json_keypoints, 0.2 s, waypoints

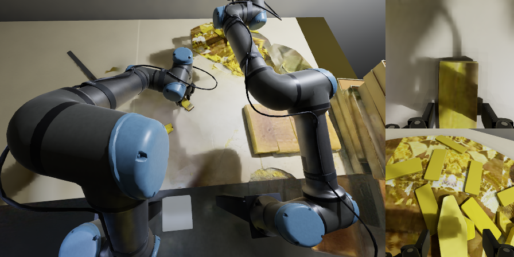R 992 -299 127, 41 1 -91, 24 -97 10, 64. L 578 0 13, 0 0 -100, 63 -78 0, 57. Camera 130 20 765, 36 -7 -93, -8 -100 4
{"right": {"points": [942.8, -300.2, 236.3, 981.8, -258.8, 122.7, 1002.0, -339.4, 131.0]}, "left": {"points": [579.0, -0.1, 133.4, 602.7, -29.9, 13.4, 554.3, 29.6, 13.5]}}

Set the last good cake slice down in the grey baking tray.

{"right": {"points": [931.6, -291.0, 244.6, 970.1, -249.1, 130.9, 987.9, -331.0, 137.8]}, "left": {"points": [578.5, 0.7, 138.3, 589.5, -13.4, 18.2, 566.8, 14.5, 18.3]}}
